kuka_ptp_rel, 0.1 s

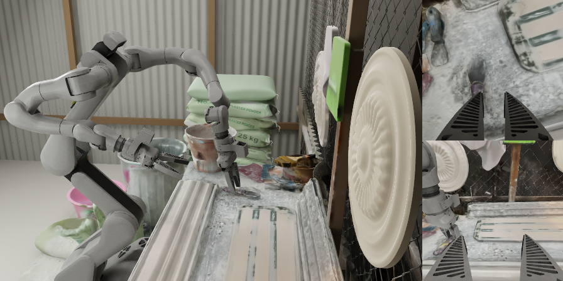R joints -128 3 8 -164 6 -17 5, 343 -258 217, 94 -1 -35, -1 -100 -1, 118. L joints -47 -1 124 -71 -162 31 50, 532 -62 56, 23 3 -97, -32 -94 -10, 44. Camera 608 -1699 865, -10 93 -34, 99 11 0

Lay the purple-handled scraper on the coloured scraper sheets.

L: PTP_REL {A1 -0.20, A2 0.21, A3 -0.03, A4 -0.05, A5 -0.22, A6 0.30, A7 0.14}
L: GRIP(44.4)
